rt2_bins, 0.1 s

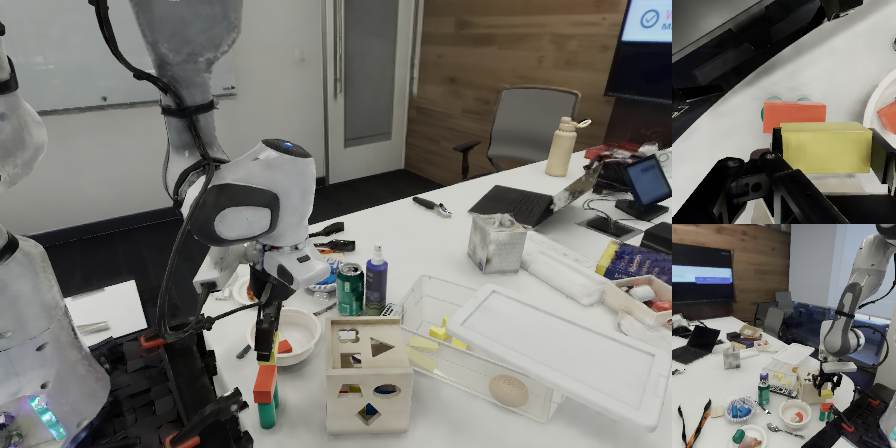R 303 7 151, -14 10 -98, 51 86 1, 60. Camera 131 -511 636, 46 77 -44, 86 -52 -1

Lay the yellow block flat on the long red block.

0 127 127 125 128 129 127 196
